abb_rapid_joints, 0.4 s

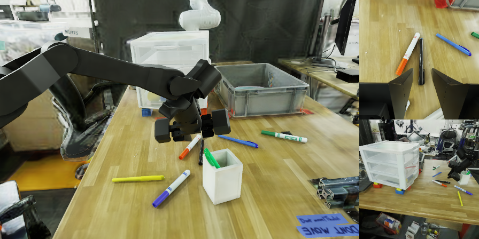R joints -2 147 123 -35 -18 -44, 612 30 78, 51 29 -81, 68 -71 18, 31. Camera 249 -357 401, 56 70 -45, 77 -64 -5
MoveAbsJ [-2.0,146.8,123.0,-34.7,-17.6,-44.0], vmax, fine, tool0;
g_MoveTo 31.3;

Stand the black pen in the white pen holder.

MoveAbsJ [-2.0,151.2,125.0,-32.0,-17.4,-43.9], vmax, fine, tool0;
g_MoveTo 32.8;
